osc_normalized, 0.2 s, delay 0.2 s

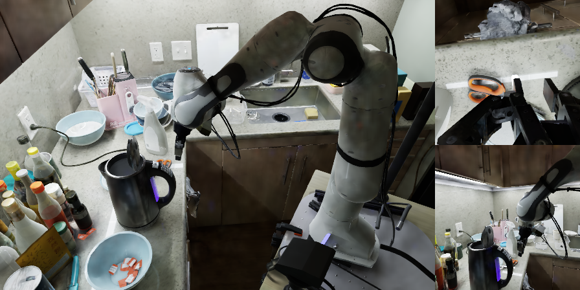R 581 51 288, 14 11 -98, -46 88 3, 30. Camera 51 690 984, 39 -68 -62, -87 -49 0

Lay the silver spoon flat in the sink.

[0.051, 0.021, -0.076, -0.030, 0.037, 0.030, 0.33]
